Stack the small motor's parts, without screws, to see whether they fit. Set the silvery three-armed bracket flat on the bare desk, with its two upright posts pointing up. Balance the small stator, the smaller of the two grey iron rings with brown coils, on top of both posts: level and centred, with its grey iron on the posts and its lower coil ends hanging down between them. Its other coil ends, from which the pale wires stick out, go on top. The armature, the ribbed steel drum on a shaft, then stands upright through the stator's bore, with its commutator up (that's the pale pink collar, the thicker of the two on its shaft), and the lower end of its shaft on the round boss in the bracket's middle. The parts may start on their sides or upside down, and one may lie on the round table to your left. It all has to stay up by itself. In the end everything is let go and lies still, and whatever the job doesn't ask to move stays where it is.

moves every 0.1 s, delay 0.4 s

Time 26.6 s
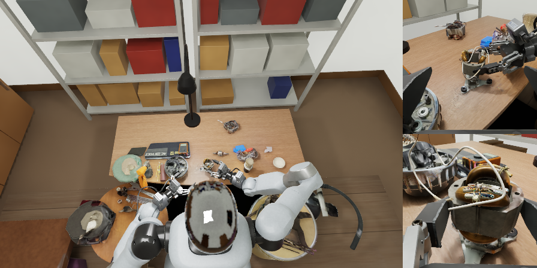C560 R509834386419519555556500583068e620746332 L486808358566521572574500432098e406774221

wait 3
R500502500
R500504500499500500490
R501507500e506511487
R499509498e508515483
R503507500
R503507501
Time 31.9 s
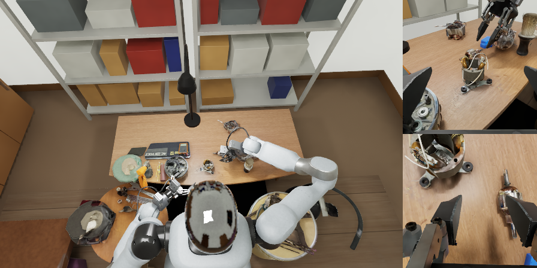C560 R531832397454588515515490598048e627729330 L486808358566521572574500432098e406774221

R508506508498498495500
R501502504
R499500500
R498500500
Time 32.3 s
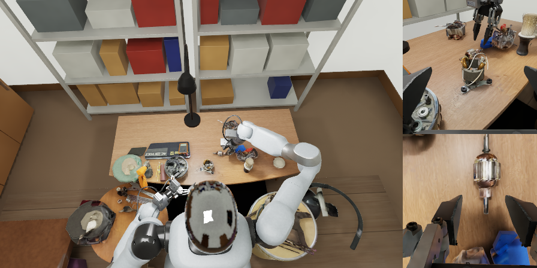C560 R540837407473596503506498600047e615725343 L486808358566521572574500432098e406774221

R497500499
R497500499
R498500499
R498500500
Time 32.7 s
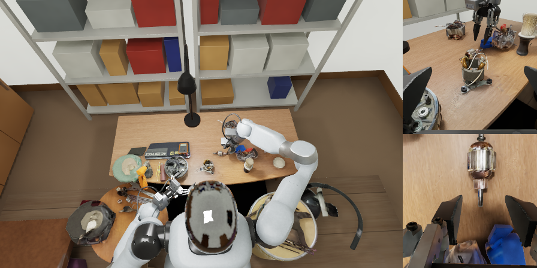C560 R541838409476597502505499600047e612725345 L486808358566521572574500432098e406774221

hold
hold
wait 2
R499505500
R498511500
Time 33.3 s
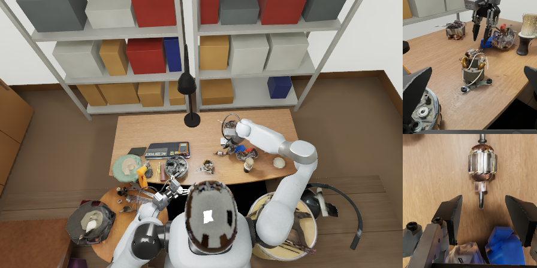C560 R540838409476597502504499600047e612725346 L486808358566521572574500432098e406774221

R496518499
R495521499
R495520499
R496517499
R497512499
